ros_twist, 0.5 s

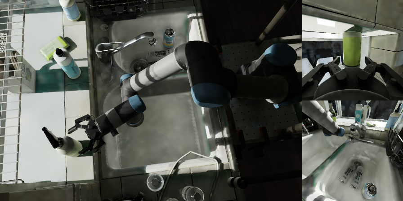R 869 246 373, 91 42 -2, -42 91 -1, 85. Camera 596 414 1309, -4 -30 -95, -99 13 0

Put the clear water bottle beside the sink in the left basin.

twist: {linear: {x: -0.205, y: 0.074, z: 0.116}, angular: {x: -0.97, y: 0.48, z: 0.20}}
gripper: {position: 0.085}
